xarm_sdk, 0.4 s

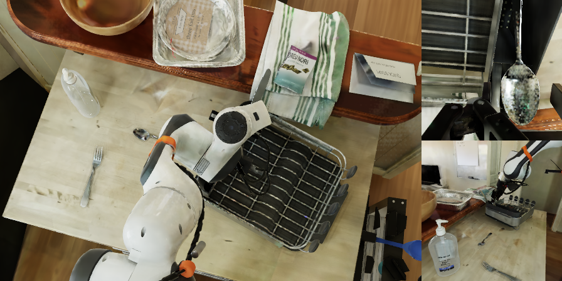R 668 -72 188, 34 -1 -94, 17 98 5, 60. Camera 221 -96 1518, 28 6 -96, 22 -98 0
arm.set_servo_cartesian([668.5, -72.4, 188.2, 176.7, 19.8, 169.0])
arm.set_gripper_position(601)

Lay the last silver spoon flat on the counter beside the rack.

arm.set_servo_cartesian([678.6, -72.2, 173.8, 175.6, 20.3, 169.4])
arm.set_gripper_position(604)
